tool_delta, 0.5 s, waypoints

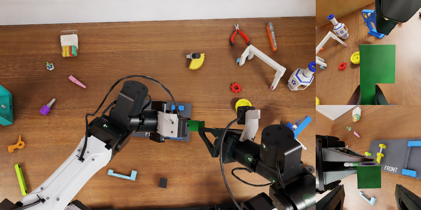R 134 634 175, -64 50 58, 71 68 20, 54. L 79 674 214, 90 41 11, -5 36 -93, 12. Camera 906, 1 93 36, 100 -1 0

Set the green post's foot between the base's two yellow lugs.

R498498541501501500499 L500500500500500500488
